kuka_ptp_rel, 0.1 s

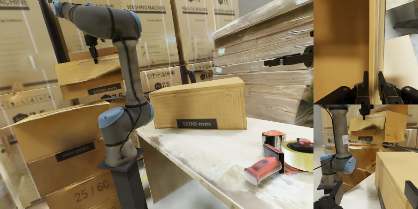R joints -26 -55 -139 -165 252 -181, 215 -152 323, 13 99 0, 99 -13 0, 87. L joints -29 -86 -65 -120 90 118, 312 777 526, -1 0 -100, -85 -53 1, 15. Camera -464 44 353, 90 39 -20, 36 -91 -18

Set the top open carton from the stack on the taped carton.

R: GRIP(87.0)
L: PTP_REL {A1 -3.50, A2 0.47, A3 -0.45, A4 -0.08, A5 0.01, A6 -1.86}
L: GRIP(0.0)
